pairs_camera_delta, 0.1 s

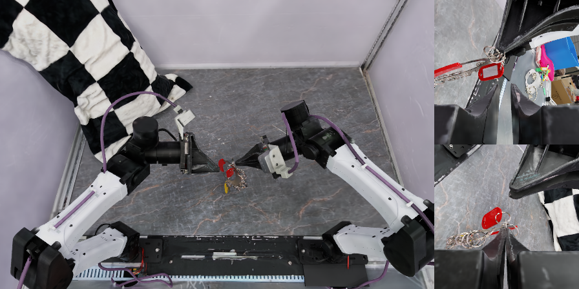R 60 48 782, -91 38 15, -40 -90 -17, 1. L -7 55 776, 98 0 19, 19 13 -97, 12. Camera 963, -3 -49 -87

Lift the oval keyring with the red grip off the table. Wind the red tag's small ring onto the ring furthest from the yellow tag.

R: position x=+0 y=+0 z=+0 grip=-1 | L: position x=+0 y=+0 z=+0 rotation rx=-0.1 ry=+0.0 rz=+0.0 grip=-1
